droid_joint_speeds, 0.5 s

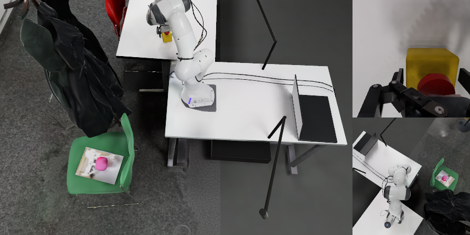R joints -48 36 -20 -119 23 150 -13, 214 -537 32, 0 -1 -100, 95 31 0, 88. Camera 47 970 1611, 3 -45 -89, -100 -6 0

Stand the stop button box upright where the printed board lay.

[0.04, -0.08, -0.05, -0.02, -0.04, -0.06, 0.03, 0.00]
